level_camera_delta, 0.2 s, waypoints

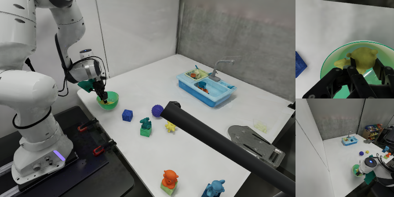R -299 677 816, 13 99 -6, -70 13 71, 37. Camera 752, 0 63 78, 100 0 0

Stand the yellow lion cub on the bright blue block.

R499438493498500501465
